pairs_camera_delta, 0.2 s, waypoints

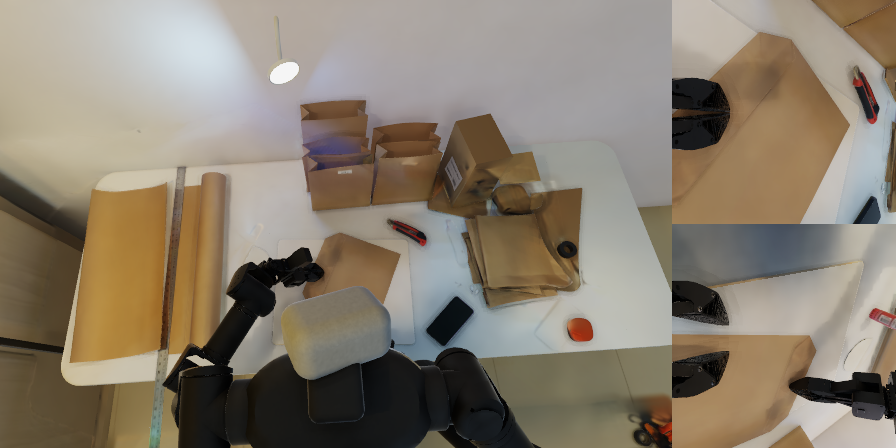R 61 328 1267, -47 -28 83, 31 -94 -14, 31. L -50 164 1345, 64 9 76, 32 87 -37, 0. Camera 1317, -2 -39 -92

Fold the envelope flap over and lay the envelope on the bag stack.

R: position x=+0 y=-1 z=+4 rotation rx=+0.1 ry=-0.1 rz=+0.0 grip=-1 | L: position x=+1 y=+2 z=+3 rotation rx=+0.0 ry=+0.0 rz=-0.1
